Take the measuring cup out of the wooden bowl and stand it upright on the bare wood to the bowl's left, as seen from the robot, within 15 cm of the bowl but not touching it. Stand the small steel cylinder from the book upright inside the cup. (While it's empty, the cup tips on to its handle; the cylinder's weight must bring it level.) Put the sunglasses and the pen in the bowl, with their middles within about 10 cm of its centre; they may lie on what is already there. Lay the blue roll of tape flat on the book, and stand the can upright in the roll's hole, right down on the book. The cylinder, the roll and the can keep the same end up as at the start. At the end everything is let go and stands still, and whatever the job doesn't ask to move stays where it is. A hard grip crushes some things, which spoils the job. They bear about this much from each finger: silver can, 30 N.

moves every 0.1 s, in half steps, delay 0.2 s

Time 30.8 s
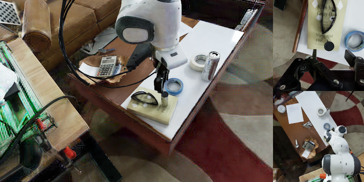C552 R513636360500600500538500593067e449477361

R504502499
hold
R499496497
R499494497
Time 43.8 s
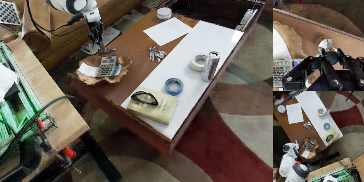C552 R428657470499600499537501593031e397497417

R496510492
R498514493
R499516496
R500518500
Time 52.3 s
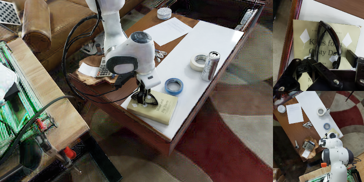C552 R494672372498600501537500593071e456505362

R490504480497502497480
R489506482496502499485
R489506482496502499485
R489506482496502499485
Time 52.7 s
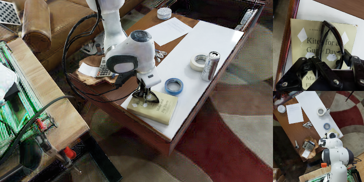C552 R495671373499600501537499593056e456503362

R489506482
R489506482
R489506482
R489506482
R489494482
R489480482
R483446488
R477412494
R465402509499496497490
R454400522499492497490
R435418541499470496490
R418438554499450491490
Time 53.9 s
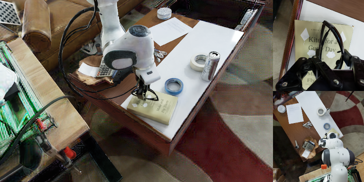C552 R493663374499600501536499593056e455497363

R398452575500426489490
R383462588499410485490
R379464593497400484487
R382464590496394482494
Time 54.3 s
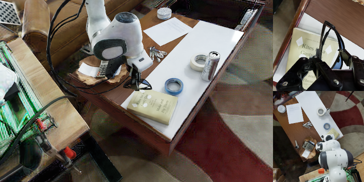C552 R482657386502600503504497600046e450491370

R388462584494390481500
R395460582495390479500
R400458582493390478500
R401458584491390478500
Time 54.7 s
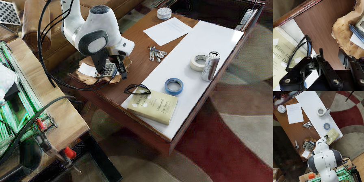C552 R463656402507600505451499587040e440490387

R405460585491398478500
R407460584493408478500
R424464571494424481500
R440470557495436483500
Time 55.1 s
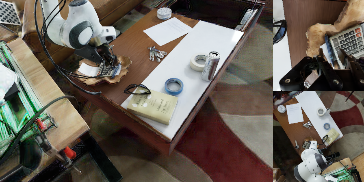C552 R447654416512599506413507550040e423490403

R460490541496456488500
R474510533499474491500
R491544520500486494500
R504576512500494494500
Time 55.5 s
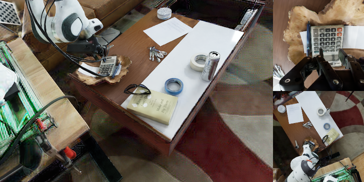C552 R436653426515599507404513524040e408491412

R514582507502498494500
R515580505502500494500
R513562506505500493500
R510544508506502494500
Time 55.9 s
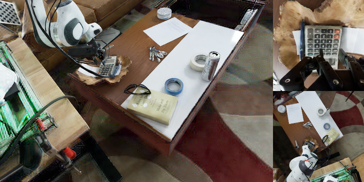C552 R435662426515599505403513521040e406498414

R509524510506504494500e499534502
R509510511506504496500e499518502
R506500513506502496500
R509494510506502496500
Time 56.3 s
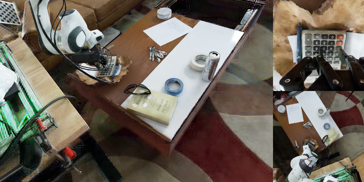C552 R435669425515599505403514521040e406505415

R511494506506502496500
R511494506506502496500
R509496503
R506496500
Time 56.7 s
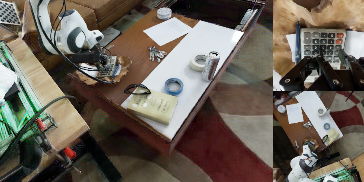C552 R435668426516599506403514521040e406506415

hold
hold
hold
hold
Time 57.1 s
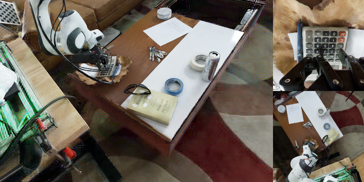C552 R437668427517598508404515522040e406506415

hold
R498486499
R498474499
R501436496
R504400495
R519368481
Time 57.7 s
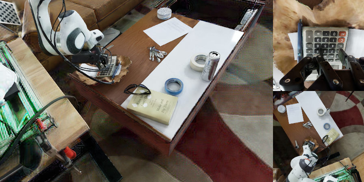C552 R437667427517598509404515522040e406503415

R531350466
R541366449498518506500
R547390438500536513500
R555424426504562520540
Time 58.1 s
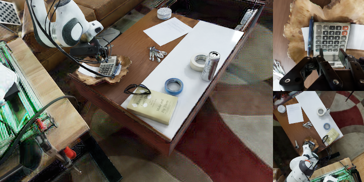C552 R442651425520597510404517524040e409492411

R561448422507584523540
R568468420508598526540
R574478420508606526532
R577484423506608525522
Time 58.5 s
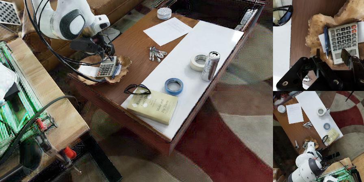C552 R453643413516598507418510556062e422481400

R581486426505610523512
R585488432503610522500
R589490433502610520500
R584490440502598518500
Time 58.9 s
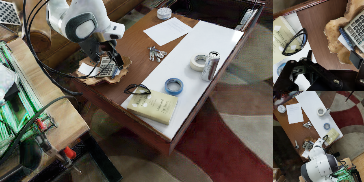C552 R466643399509600503458501591085e436477385

R580490445500586517500
R561496458501570515500
R548498470500560513500
R536518481500540511500
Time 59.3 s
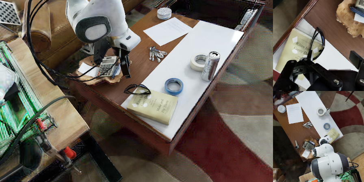C552 R479642388504600501502499600084e443476374

R529536489499524508500
R518544498500514506500
R510550501500510506500
R504538506500508506500
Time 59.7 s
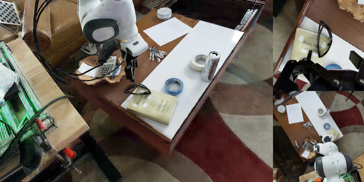C552 R484644384503600500516499599084e446478371

R506524508501506504500
R507512509501506504500
R507506509501506503500
R506504508501506504500
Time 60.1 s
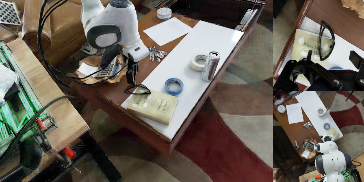C552 R484649383502600500517500599084e447482371

R504504508501506504500
R502504507
R501502504
hold
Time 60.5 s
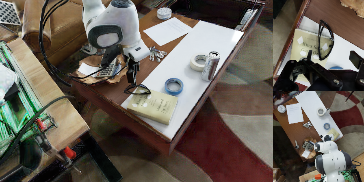C552 R485649384501600500519500598084e448482371

hold
hold
hold
hold
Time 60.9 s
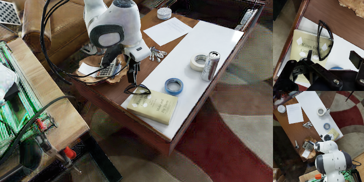C552 R485649384500600500520500598084e448483371

hold
R500512500
R502522501
R504554501
R506582500500496500500
R508602501
R508612501
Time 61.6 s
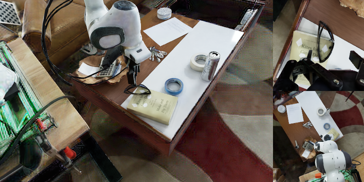C552 R484653384499600500520501598084e449487371

R512602502
R514588503502496494500
R517564506503496492500
R517544506503496492500
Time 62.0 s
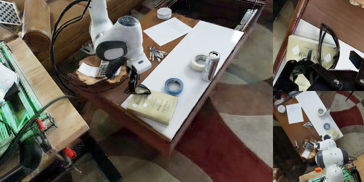C552 R483668384497600499520502598084e451499372

R515524505503496492500
R516510503502496494500
R510498501502496494487
R504490499502496494487
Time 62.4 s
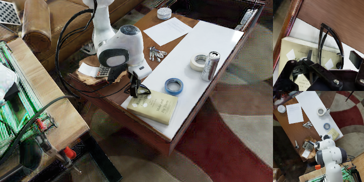C552 R484673384497600499520501598084e452505372

R504490499502496494460
R504498508504496495469
R502500507502496494470
R502500505502494494479
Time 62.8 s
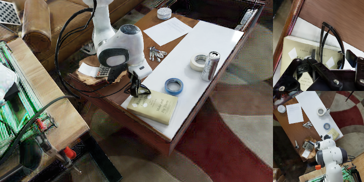C552 R484671383497600499521501598062e452504372

R501504498502496494485
R501504498502496494485
R501504498502496494485
R501504498502496494490
R501504498502496494490
R501504498501496496490
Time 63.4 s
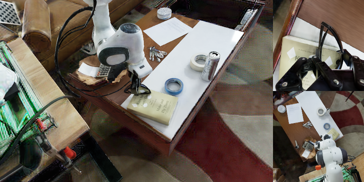C552 R484671384498600500521501598055e452503372

R501504498501496496490
R501504498501496496490
R501504498501496496490
R501504498501496496490
R501504498501496496490
R501504498501496496490
R501504498501496496490
R501504498501496496490
R501504498501496496490
R501490498501496496490
R501476498501496496490
R495436502501496496490
R489396507
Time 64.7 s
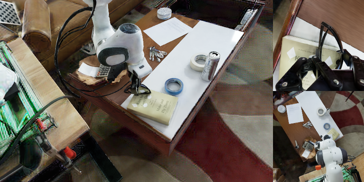C552 R484671384498600500521501598055e452502372

R470374519
R452364530
R434384538499470496490
R421408545498446493490
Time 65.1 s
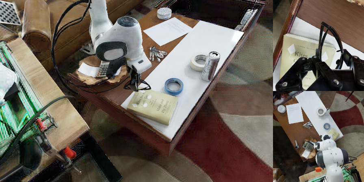C552 R484661387500600502520499598055e450495373

R407436555498416489490
R396458561499400485490
R395470565498390482490
R397476566496384480490
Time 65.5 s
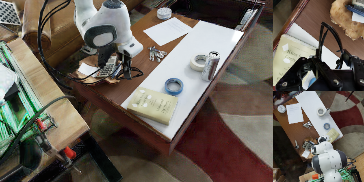C552 R472652398502600503487497599055e444485379

R401476567493382478490
R404478570491382476490
R407482573491388476490
R409484574491394476490
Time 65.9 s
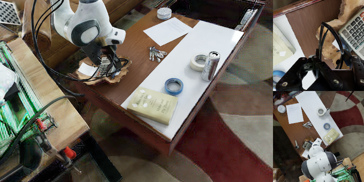C552 R455651410508600505435501576055e432485393

R425490565493408478490
R441492554492420480490
R461508539495444483490
R474522531498462489490
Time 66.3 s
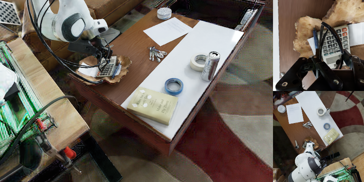C552 R440650422513599506408510537055e415487407

R494554523501478492490
R509580518501488492490
R519584513503492492490
R519578511505494493490
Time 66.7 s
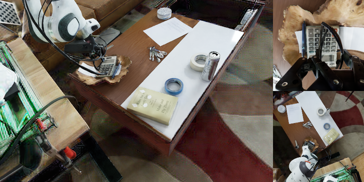C552 R434656425514599506404513524055e407493413

R518560510505496493490
R514544509505498493490
R515522512505500493490
R512508513504500495490
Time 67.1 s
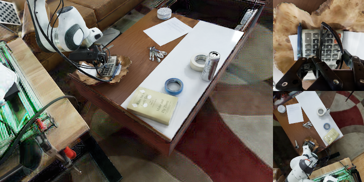C552 R435667425515599506403513521055e407503415

R512498513504500495490
R512496508504500495490
R513494506
R513494506
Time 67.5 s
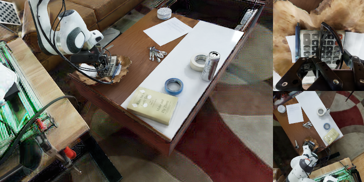C552 R435668425515599506403514521055e407505415

R511494506
R507496505
R504498501
hold
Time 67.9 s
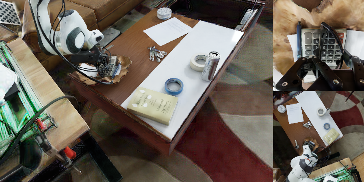C552 R436668426517598508404514523055e407506415

hold
hold
hold
hold
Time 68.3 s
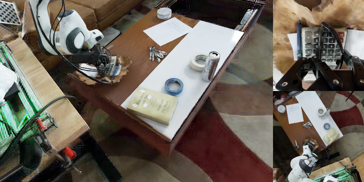C552 R436668426517598508404515522055e406506415

hold
hold
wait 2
R500498500500500500514
R500496500500500500513
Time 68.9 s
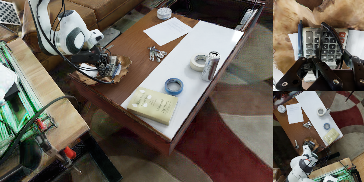C552 R436668426517598508404515521055e406506415

R500496500500500500513
R500496500500500500506
R498482499
R498468499
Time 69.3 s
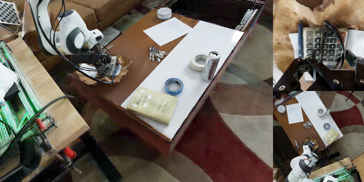C552 R436668426518598508404516521068e406506415

R499428497
R499388496
R520354486
R536334476
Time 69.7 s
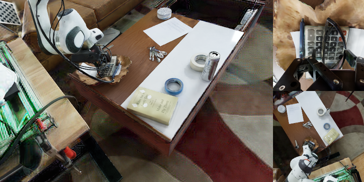C552 R438664427519598509404516522069e406501414

R573354455495502509500
R601382435492504512500
R633422421492508516472
R655452414492508516472
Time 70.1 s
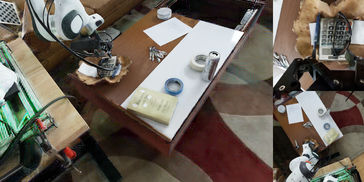C552 R447645425520598509404517522069e412486408

R662474419494508517474
R664488430497508516485
R665492441497508516495
R667494446497506516500
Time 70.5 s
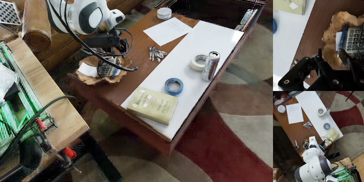C552 R471640411514599505405512527040e432477389

R670492449497506514500
R675494448495506513500
R675500447496506511500
R675508447496506511500
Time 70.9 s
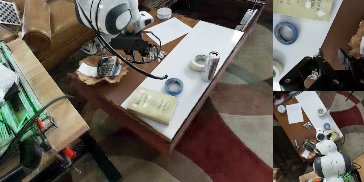C552 R496638401508600503405506532040e447478368

R675516448498508512500
R675520448498510512500
R655542456499508510500
R638564463499506508500
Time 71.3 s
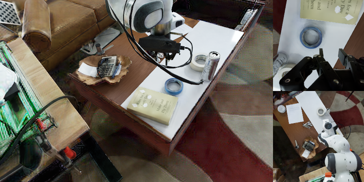C552 R521637392503600500406503535040e454486355

R598588479502504507500
R569604490502502505500
R543590498
R530570500
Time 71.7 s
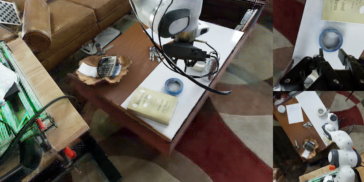C552 R536646386501600499407501536040e458500352

R523538500
R520512498
R518498498
R514492496
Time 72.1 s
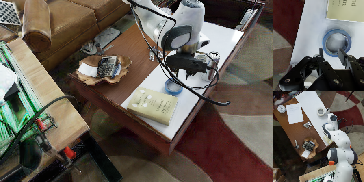C552 R538656387501600500407501536040e458511352

R510492495
R508494494
R506496496
R503498497
